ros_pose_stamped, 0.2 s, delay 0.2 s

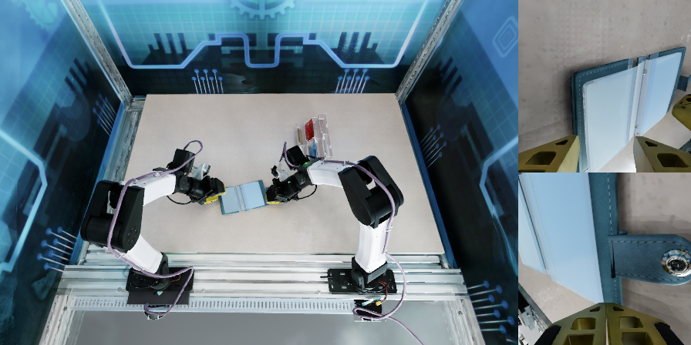R 261 -26 21, -15 66 -74, 13 -73 -68, 0. L 274 145 40, 13 -62 -77, 20 -74 64, 37. Camera -159 -6 953, 50 1 -87, 1 -100 -1
right_pose: {position: {x: 0.2611, y: -0.0261, z: 0.0205}, orientation: {x: -0.928, y: -0.089, z: 0.046, w: 0.360}}
right_gripper: {position: 0.0000}
left_pose: {position: {x: 0.2743, y: 0.1450, z: 0.0400}, orientation: {x: 0.933, y: 0.117, z: 0.030, w: 0.338}}
left_gripper: {position: 0.0367}

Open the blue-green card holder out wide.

right_pose: {position: {x: 0.2604, y: -0.0225, z: 0.0147}, orientation: {x: -0.927, y: -0.091, z: 0.042, w: 0.361}}
left_pose: {position: {x: 0.2769, y: 0.1418, z: 0.0367}, orientation: {x: 0.933, y: 0.117, z: 0.034, w: 0.340}}
left_gripper: {position: 0.0357}
